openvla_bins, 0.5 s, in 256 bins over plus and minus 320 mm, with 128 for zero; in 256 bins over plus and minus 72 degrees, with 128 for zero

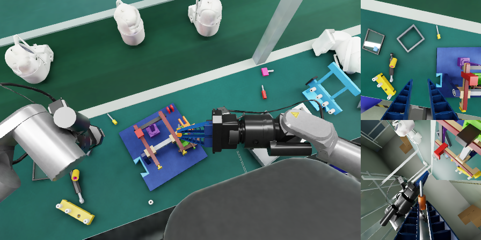R 5 38 646, -100 1 8, 6 83 55, 12. L -254 72 680, -13 12 98, 85 -50 17, 28. Camera 878, 0 -33 -94

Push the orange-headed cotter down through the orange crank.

138 118 161 45 127 180 0 128 128 128 128 128 128 69
